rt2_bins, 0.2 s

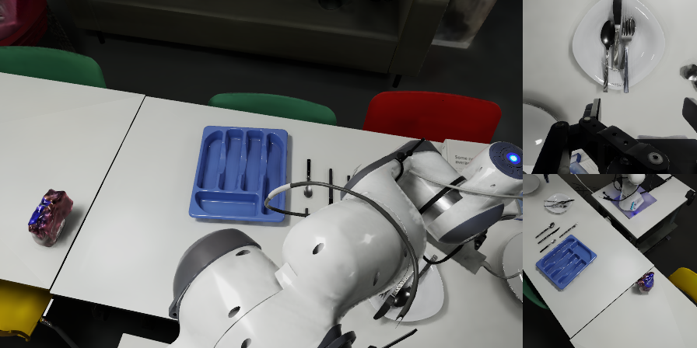R 462 -388 281, 9 -2 -100, 47 88 3, 87. Camera 12 -95 1110, 53 12 -84, 22 -98 0

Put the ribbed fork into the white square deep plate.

0 128 128 127 129 128 128 0
